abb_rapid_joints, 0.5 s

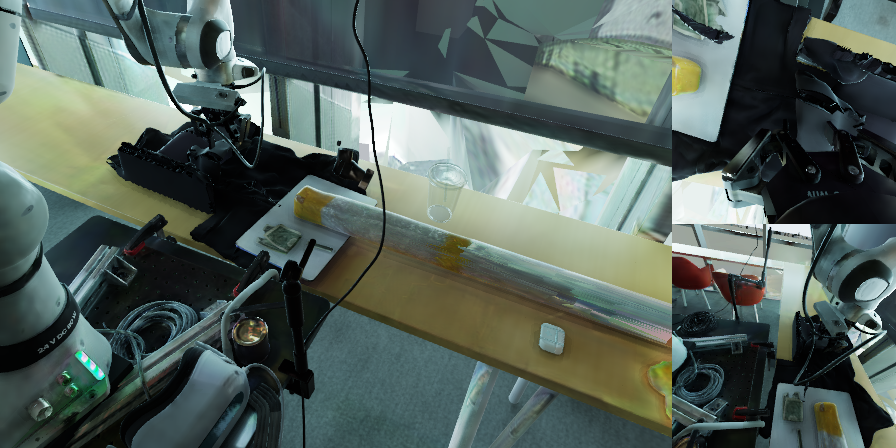R joints -1 32 14 -114 -9 139 1, 566 131 120, -11 -1 -99, -29 96 3, 53. Camera -152 -544 745, 66 34 -67, 47 -89 0
MoveAbsJ [-0.6,31.7,13.6,-113.6,-8.5,138.6,1.4], vmax, fine, tool0;
g_MoveTo 53.3;

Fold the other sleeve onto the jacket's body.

MoveAbsJ [-0.7,32.0,14.2,-113.4,-8.1,139.0,1.6], vmax, fine, tool0;
g_MoveTo 53.1;
